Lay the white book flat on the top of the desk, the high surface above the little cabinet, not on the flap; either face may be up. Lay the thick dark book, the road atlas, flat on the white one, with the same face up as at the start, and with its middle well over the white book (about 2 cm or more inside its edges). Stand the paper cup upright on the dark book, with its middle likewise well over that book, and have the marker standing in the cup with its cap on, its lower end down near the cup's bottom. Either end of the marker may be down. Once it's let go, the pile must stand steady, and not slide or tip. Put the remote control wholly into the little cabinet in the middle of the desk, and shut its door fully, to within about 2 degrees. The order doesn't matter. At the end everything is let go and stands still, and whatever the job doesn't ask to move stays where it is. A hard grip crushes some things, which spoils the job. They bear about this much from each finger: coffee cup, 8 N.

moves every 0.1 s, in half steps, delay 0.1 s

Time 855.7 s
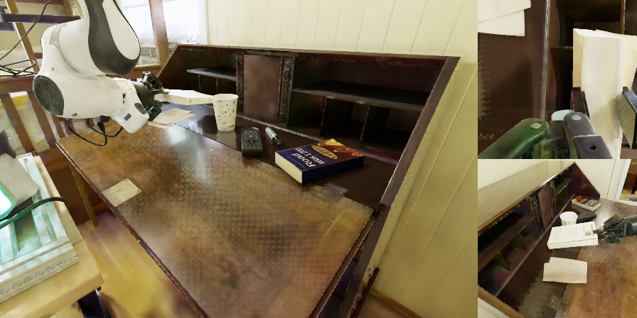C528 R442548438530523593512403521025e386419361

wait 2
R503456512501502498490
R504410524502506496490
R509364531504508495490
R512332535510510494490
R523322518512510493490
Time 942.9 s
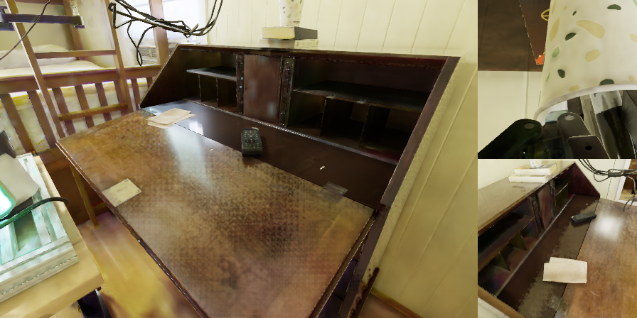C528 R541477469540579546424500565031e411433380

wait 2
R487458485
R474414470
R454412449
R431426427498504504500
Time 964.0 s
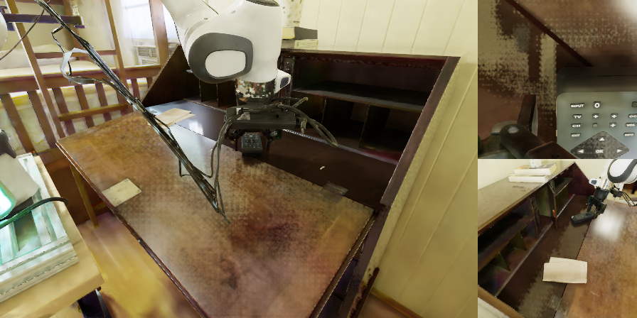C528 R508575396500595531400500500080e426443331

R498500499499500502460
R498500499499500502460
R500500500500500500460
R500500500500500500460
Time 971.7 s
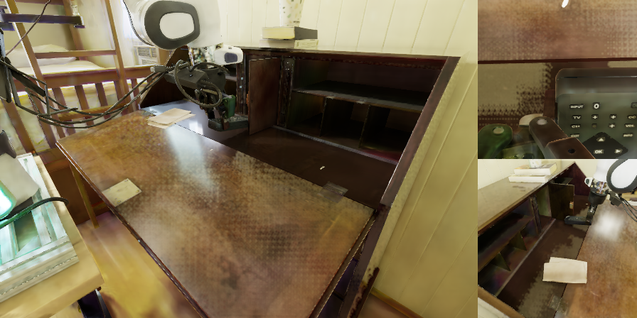C528 R486565415510599513428498569056e406425360

R548492450
R520498494500502496490
R489506537503502495490
R472510564504502495490
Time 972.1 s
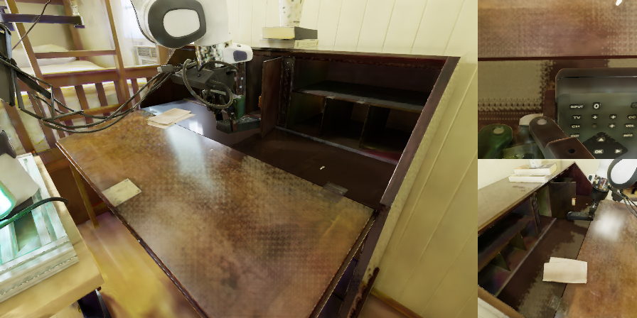C528 R490564413512598514427499569056e407426360

R464512580505506494490
R461512581504506491490
R463514578505508489490
R472512549503506490490
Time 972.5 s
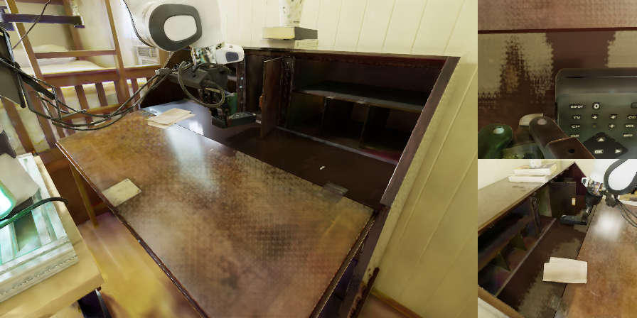C528 R485565426514598517428498570056e407426363

R497512547504506491490
R520512552504506491490
R532512553504506491490
R550514562504506491490
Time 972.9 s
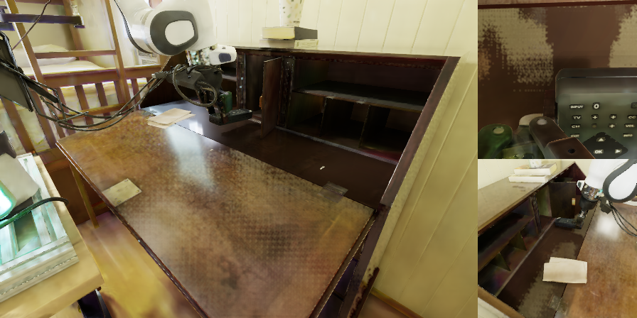C528 R484566434517597519429499571056e409428367

R565516564504506491490
R577518566506506492490
R563516548505506494490
R565516549503504495490
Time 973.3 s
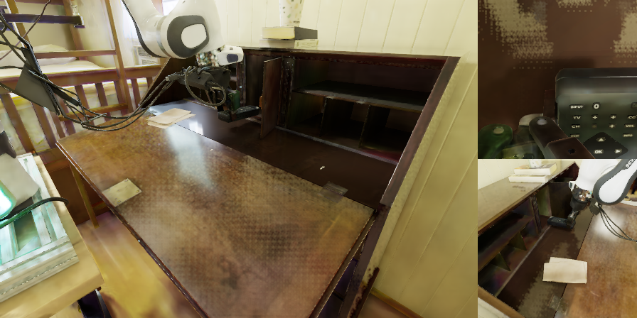C528 R493567445520596521431498572056e415433371

R569516551501504494490
R567512550
R565514549
R561514545
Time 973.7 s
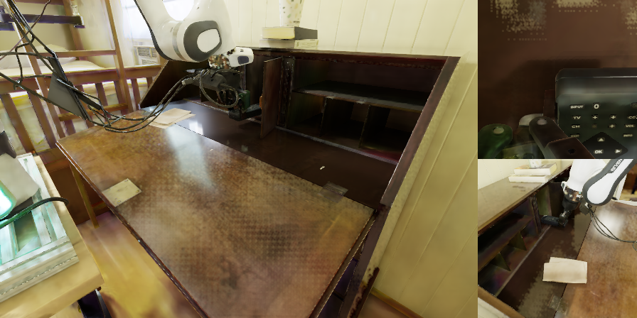C528 R500568452521595523431498572056e420438374

R556514536
R551514529
R541512520
R535514515
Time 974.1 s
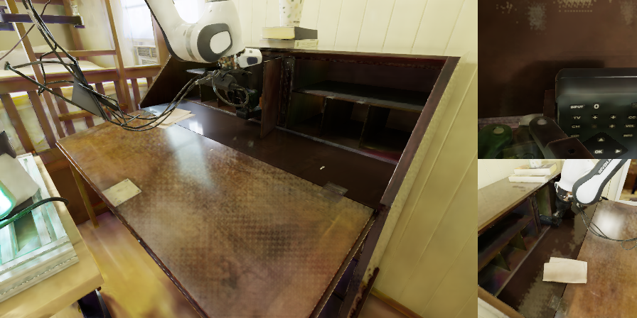C528 R506569458521595523431498572056e424443377

R529516509
R524518505
R522518504
R523518502
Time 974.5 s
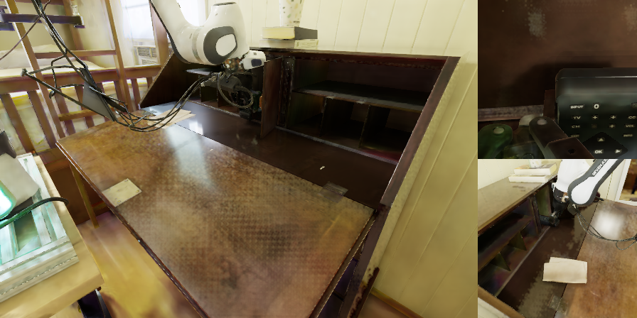C528 R508571460521595523431498572056e426445379

R523518502
R520514501
R515510496
R512506494
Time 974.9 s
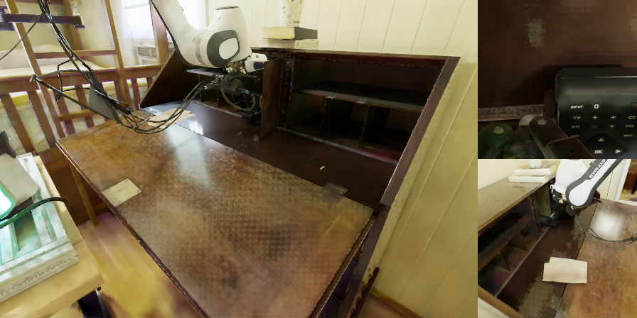C528 R510573461521595523431497572056e427447380

R511506492495502497490
R509504491495502497490
R510504489495502497490
R507504490
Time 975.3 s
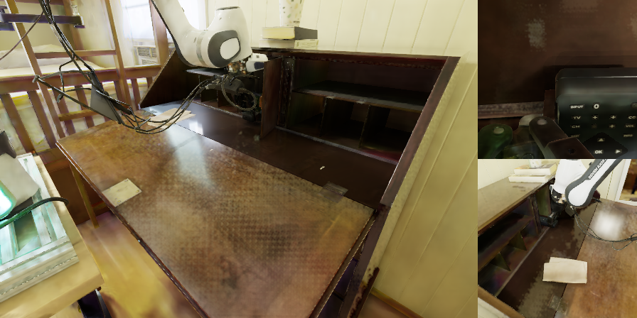C528 R511573461522595523431499572056e427447380

R505504494
R502504496
hold
hold
